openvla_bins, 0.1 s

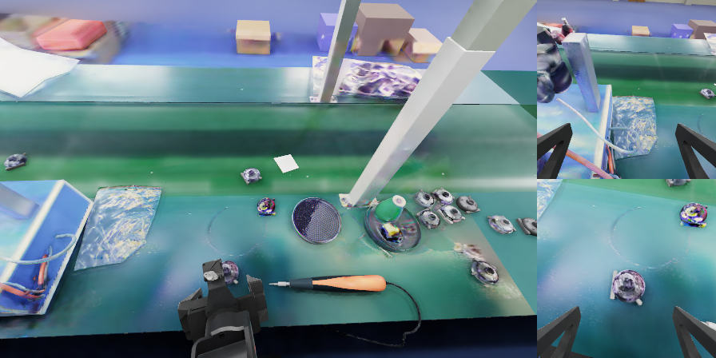R -84 210 416, -21 -12 97, 96 -19 18, 89. L -409 91 263, -4 -55 83, 100 -4 3, 99. Camera 541, 3 -59 -81

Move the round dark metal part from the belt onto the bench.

done
